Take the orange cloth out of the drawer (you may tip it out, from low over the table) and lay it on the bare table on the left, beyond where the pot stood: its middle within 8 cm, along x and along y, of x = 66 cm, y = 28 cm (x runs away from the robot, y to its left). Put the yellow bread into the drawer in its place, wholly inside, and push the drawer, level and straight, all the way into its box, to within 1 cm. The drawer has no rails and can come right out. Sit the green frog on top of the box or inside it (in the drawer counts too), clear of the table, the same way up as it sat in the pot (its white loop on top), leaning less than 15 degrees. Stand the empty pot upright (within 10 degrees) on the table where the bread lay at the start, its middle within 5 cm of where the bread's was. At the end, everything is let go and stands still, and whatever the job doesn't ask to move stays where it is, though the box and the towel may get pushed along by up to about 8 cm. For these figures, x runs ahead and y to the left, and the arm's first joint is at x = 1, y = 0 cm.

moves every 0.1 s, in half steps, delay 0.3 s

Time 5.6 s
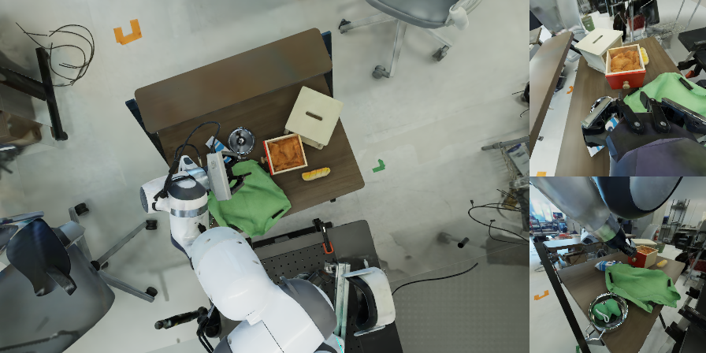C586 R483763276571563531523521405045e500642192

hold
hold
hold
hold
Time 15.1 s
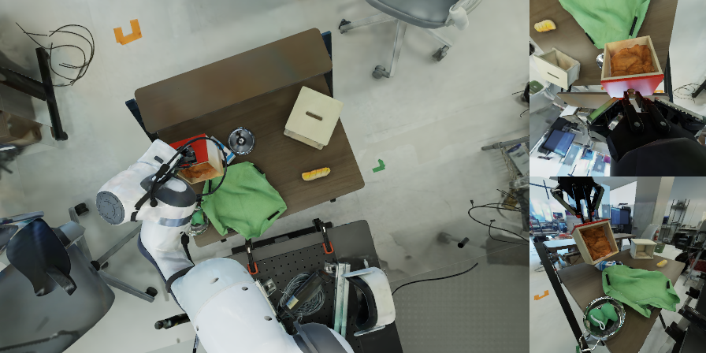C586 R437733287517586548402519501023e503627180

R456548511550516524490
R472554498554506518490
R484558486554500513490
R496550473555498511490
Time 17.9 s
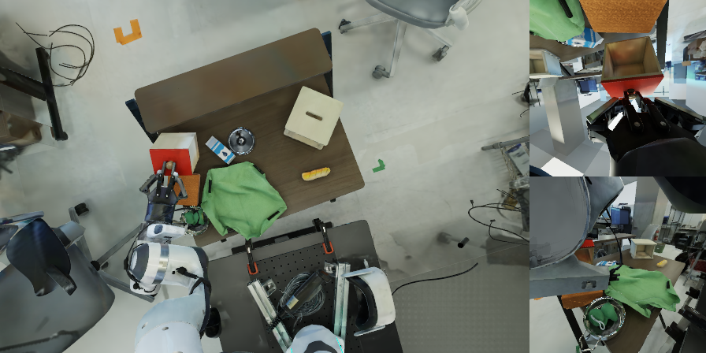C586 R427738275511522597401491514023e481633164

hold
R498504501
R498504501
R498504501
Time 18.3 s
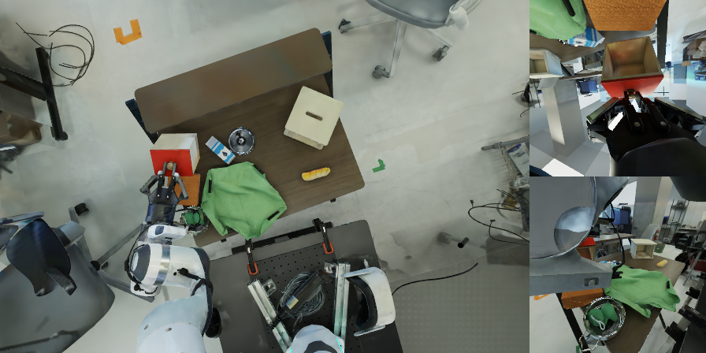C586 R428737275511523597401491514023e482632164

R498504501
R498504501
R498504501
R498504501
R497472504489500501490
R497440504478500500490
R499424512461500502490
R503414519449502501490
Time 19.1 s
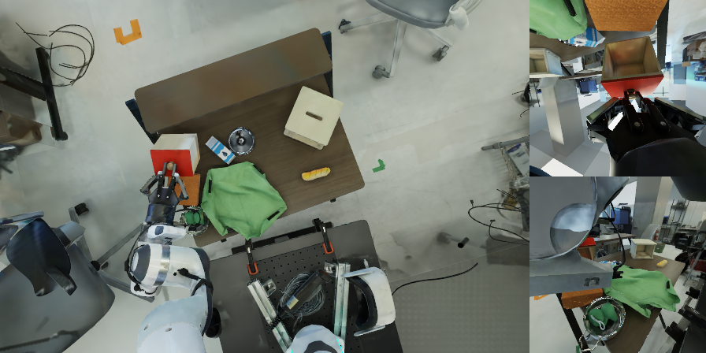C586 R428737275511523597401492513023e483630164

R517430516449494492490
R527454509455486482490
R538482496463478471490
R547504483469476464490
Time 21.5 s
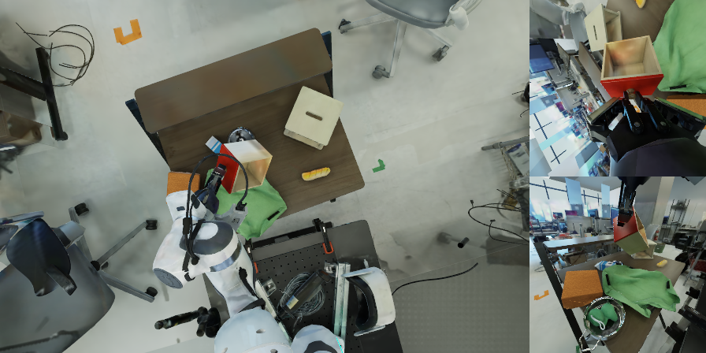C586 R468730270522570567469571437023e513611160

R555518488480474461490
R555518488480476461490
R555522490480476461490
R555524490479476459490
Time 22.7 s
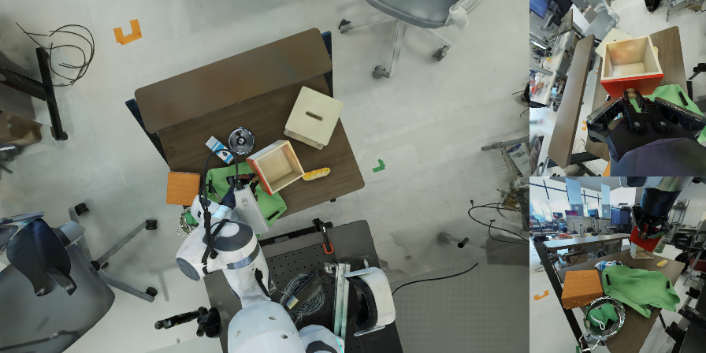C586 R491744264541569559547540421023e513612164

R546570517488480466490
R537584524493488477490
R529594530496492484490e461560569
R515572535499496489490e468552561
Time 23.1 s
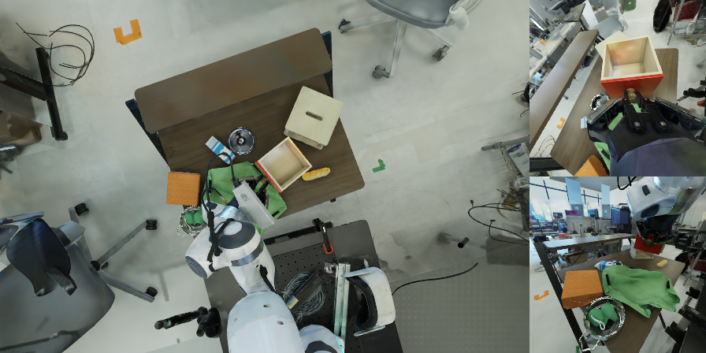C586 R498750263545566560563524426023e510615167

R506576539
R500576540505504502490
R497576539506504504490
R495576536507504505490
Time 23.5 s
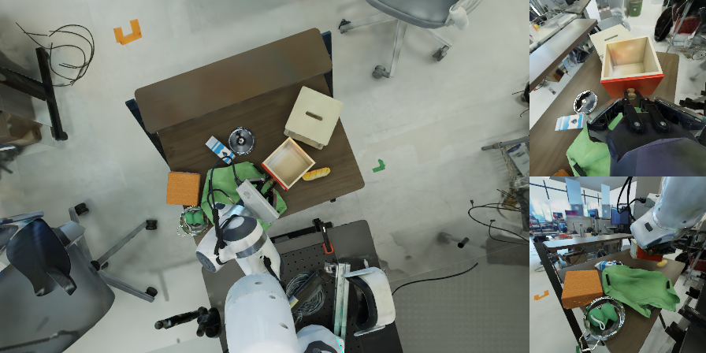C586 R503762264548565559569514429023e506621174

R494564532505504506490
R501546533505500506490
R506530535505496506490
R505518529505498506490
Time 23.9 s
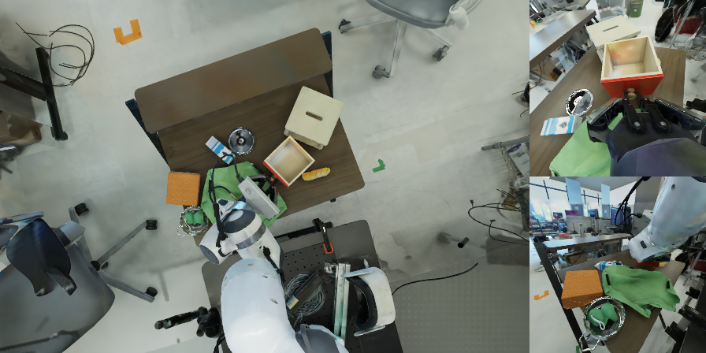C586 R504771267549564560569514429023e503627180

R509514522503496510490
R509514518500496513490
R510512515498496514490
R513510512495496516490
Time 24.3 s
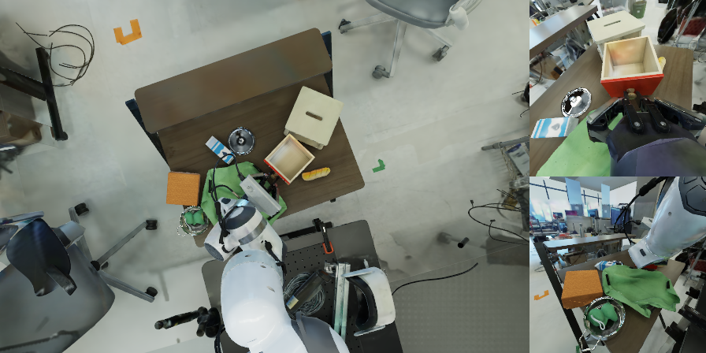C586 R505774269547563562572513432023e502630182

R512508510496498513490
R512504510499498512490
R511500513503498510490
R512498514502498508490
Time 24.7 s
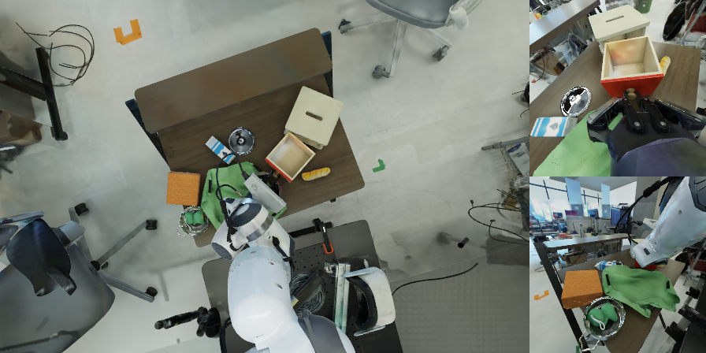C586 R506776270542567562574514435023e504630184

R512498510502500508490
R509498509502504508490
R505498506502504508490
R505498506502506508490
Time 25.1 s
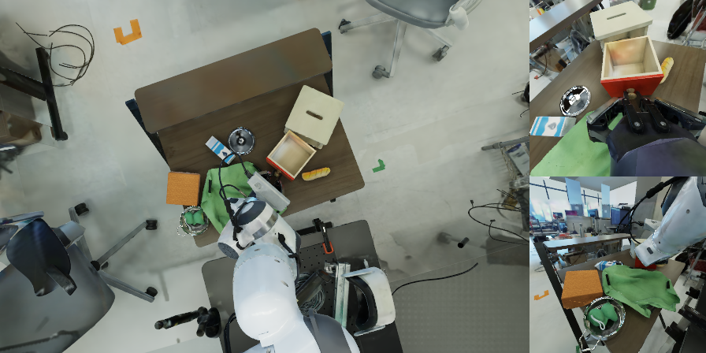C586 R507776271539567563577514437023e505630184

R505498506502506508490
R505498506502506508490
R504498507503504505490
R501498506
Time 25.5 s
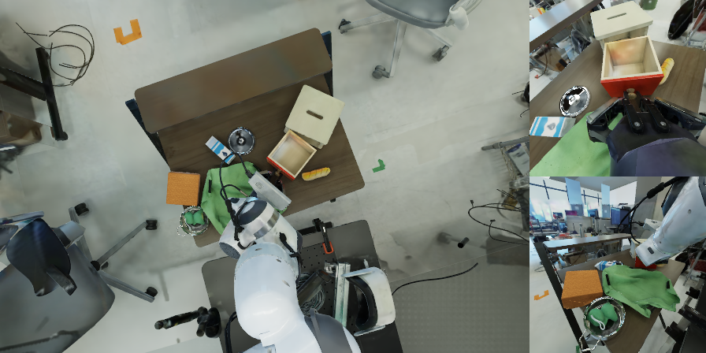C586 R508776271539567563576515437023e505630184

R498498505
R497498504
R496498504
R497498504
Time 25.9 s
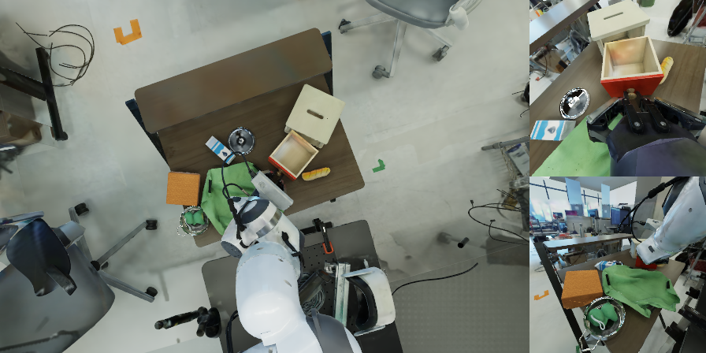C586 R509776271539568563575517436023e506630184

R497498504
hold
hold
hold
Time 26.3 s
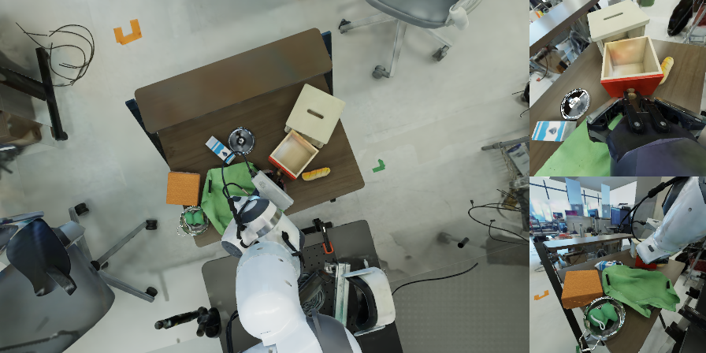C586 R509776272538568563575517436023e506630184

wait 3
R498500496503500496490
R495500494506502495490
R496498496509502491490
R498500496511502490490
R505502497509502491490
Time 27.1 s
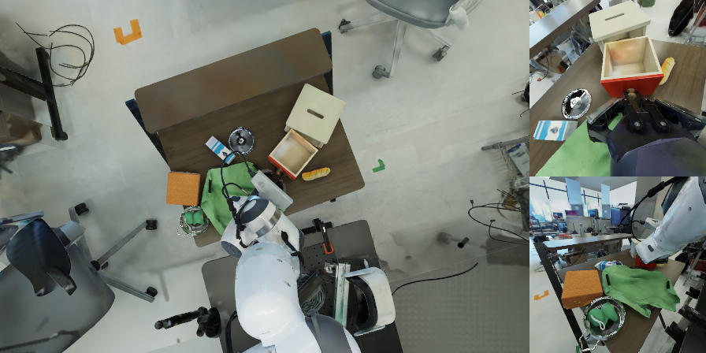C586 R508775272538567564575518436023e505630184

R511506499505502493490
R512506501502502495490
R512504501
R510504502499502498490
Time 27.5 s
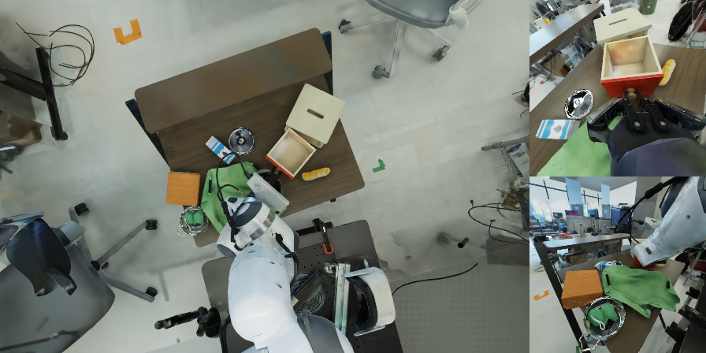C586 R507775273540563566576518437023e503630183

R510506502496502502490
R510506502495500503490
R513508503492500506490
R513508504492498506490
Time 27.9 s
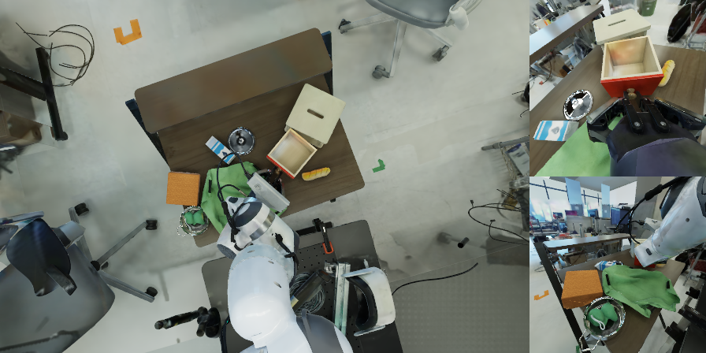C586 R507775273541563566576518437023e503630184

R514506506493498504490
R513504507
R511504508496496502490
R505504506
R504506503
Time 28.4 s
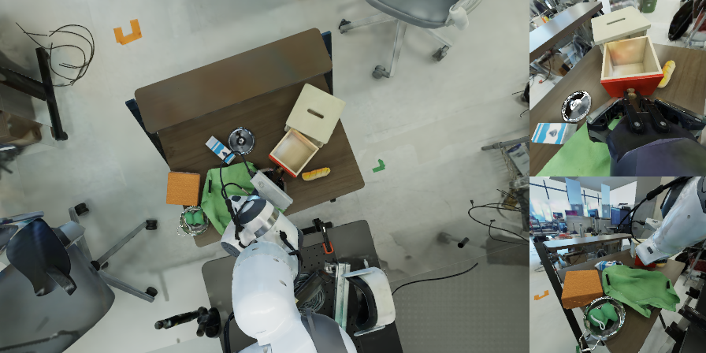C586 R510775274539565565576518437023e504630184

R502506499
R501508497
R501508497
R501506497
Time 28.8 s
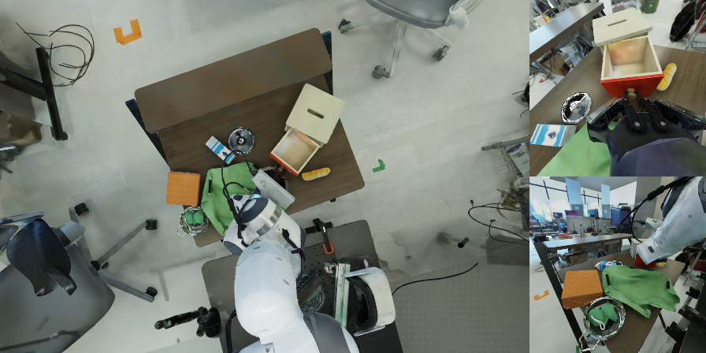C586 R510775275539564566577517438023e505630185

R502506499
R501506497
R501506497
R498506496
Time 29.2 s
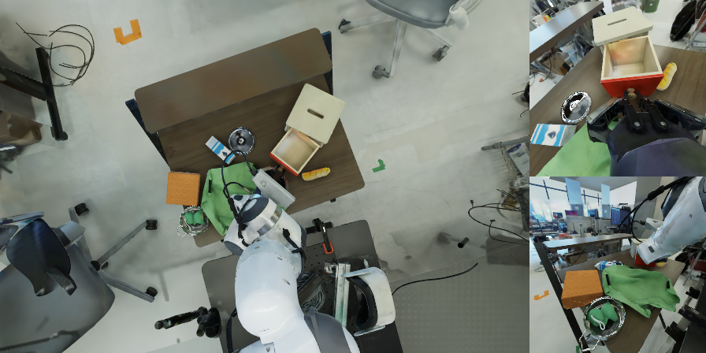C586 R510775275538565566577517438023e505630185

R498506496
R498504496
R498504496
R498504496
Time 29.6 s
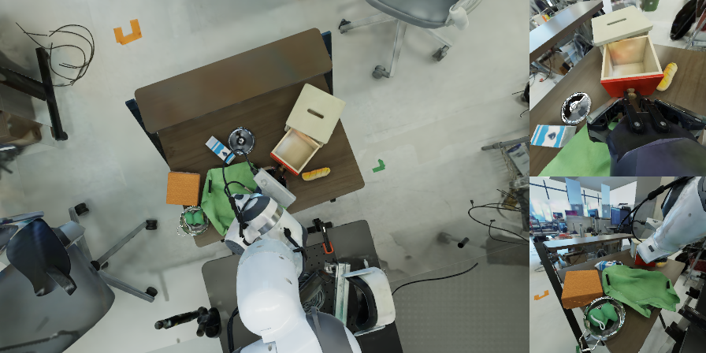C586 R510775275538565566577518438023e505630185

R498504496
R498504496
R497504499497498499490
R496504502497494499490
R496502504497492499490
R496502506499490498490
R501500506499490498490
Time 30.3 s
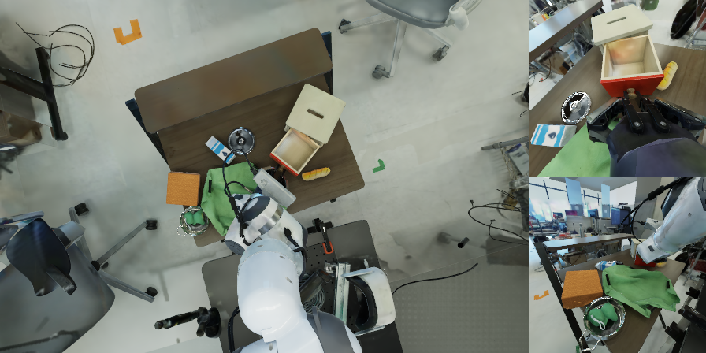C586 R510775275537566565577518439023e506630185

R504500507500490500490
R504498507502492499490
R504498507
R503496510
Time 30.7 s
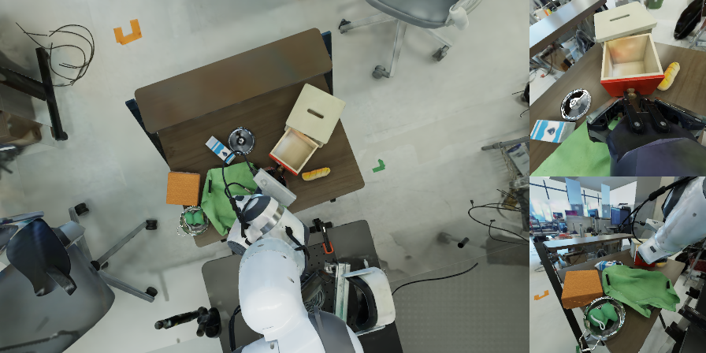C586 R510776275535567566580516442023e506630186

R502496513
R504496516
R505496520
R509496518503496501490
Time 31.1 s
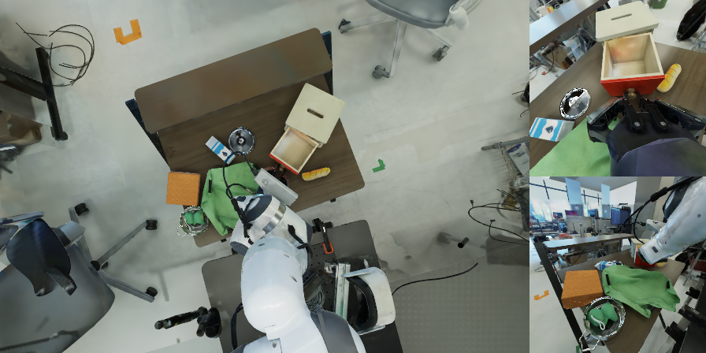C586 R511776275533567567581516443023e507631186

R512496516503492501490
R517496512504490500490
R518496509504488500490
R514496506504492500490
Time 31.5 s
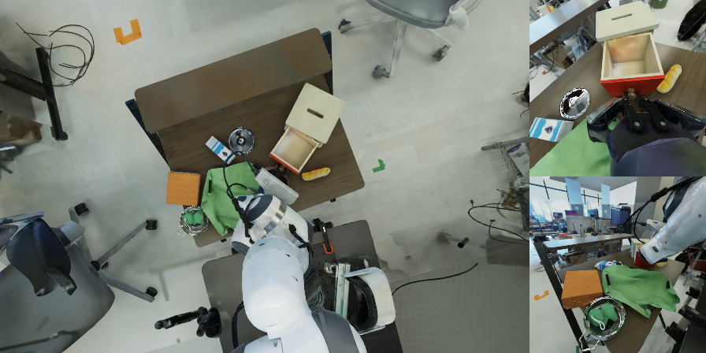C586 R511776275532567567582516445023e507631186

R508494503
R504494503
R503494501
R503494501
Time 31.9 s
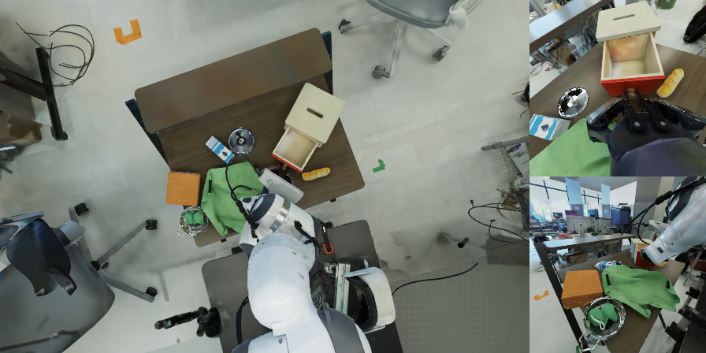C586 R513777276529566569585516450023e509631187

R503494501
R503494501
R503494501
R503494501
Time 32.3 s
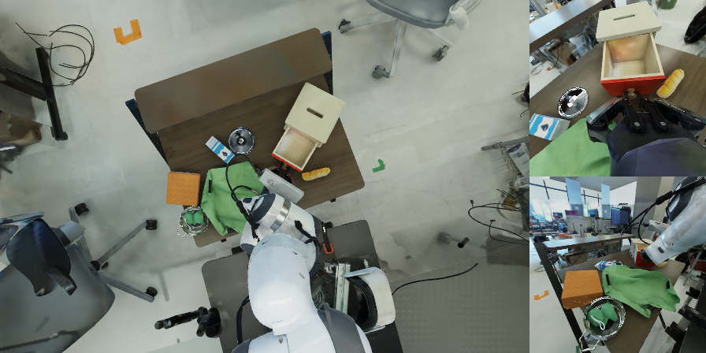C586 R513777276528566569585516450023e509631187

R503494501
R502494499
R500494500
R500494500
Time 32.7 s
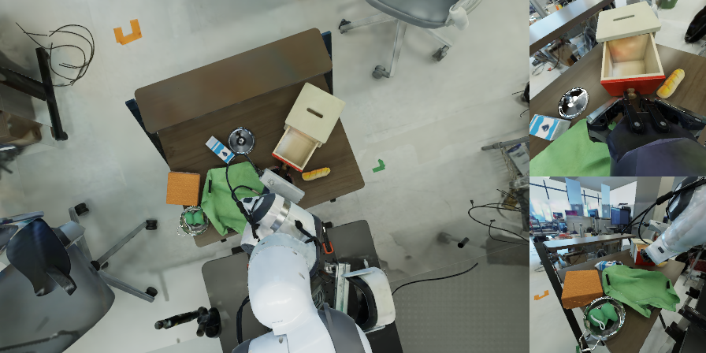C586 R513776276528566569585517450023e509631187

R501494502
R501494502
R502494504
R502494504
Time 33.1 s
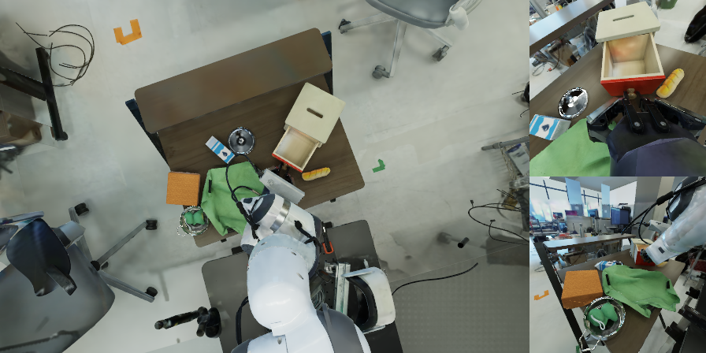C586 R513776276528566570585517450023e508631187

R502494504502500499522
R501494502502500499523
R501496502502500499522
R499498498500500500515
R498500496498500501506
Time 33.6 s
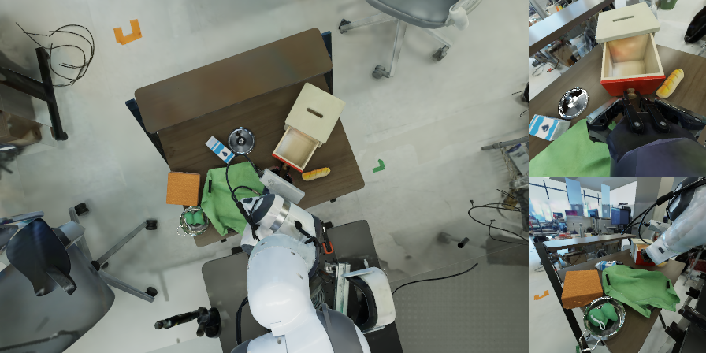C586 R514776277529565570585517450030e508631187

R500502496
R500502496
R498502496
hold
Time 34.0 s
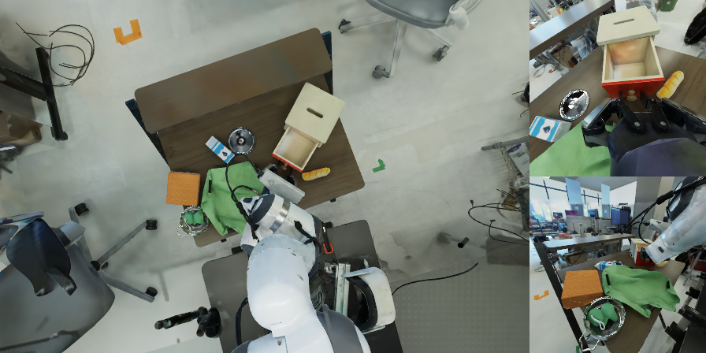C586 R514775277529565570585517450045e508630186

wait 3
R491482478
R482462455
R492446448488506513500
R509436451479514521500
R532440471471518528500
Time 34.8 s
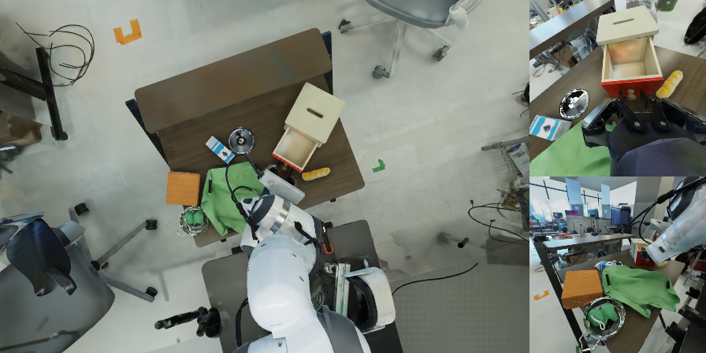C586 R513775275528565570585517450045e509628185

R552448488468520529500
R559460497467522532500
R557470503465522533500
R547482504469518531500
